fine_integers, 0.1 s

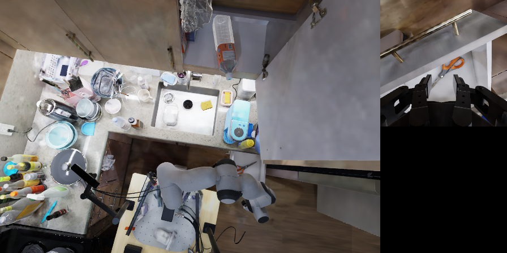R 62 -555 10, 48 12 -87, 28 92 28, 35. Camera 162 -82 1532, 17 4 -99, 21 -98 0
6205,-55488,999,4776,26073,2889,3511

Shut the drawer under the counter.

2973,-55868,1281,2093,25690,1210,3522
